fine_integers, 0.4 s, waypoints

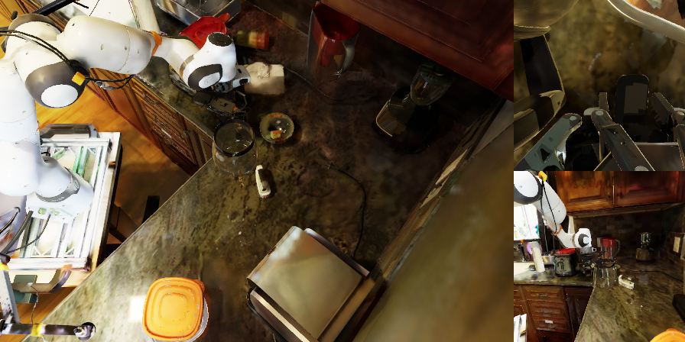R 537 276 390, -3 -7 -100, -92 40 0, 46. Camera 635 -477 1446, 1 45 -90, 100 -2 0
53719,27565,39004,16801,-25723,688,4631

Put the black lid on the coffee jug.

53545,27567,39150,16753,-25747,669,4617
